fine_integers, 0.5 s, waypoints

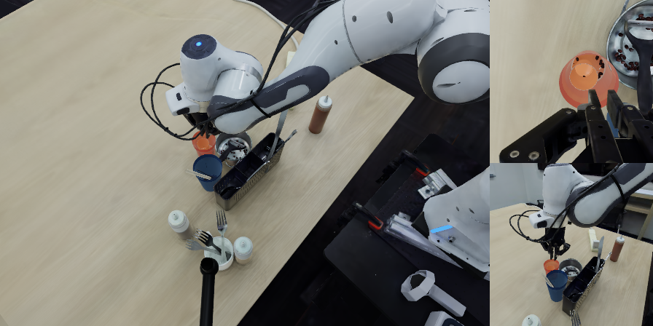R 649 329 133, 8 3 -100, -93 -37 -8, 15. Camera 211 593 921, 32 -32 -89, -69 -72 0
64933,32919,13270,-25409,17301,-771,1473

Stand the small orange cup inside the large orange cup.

62004,31353,19645,-25382,17263,-772,7971
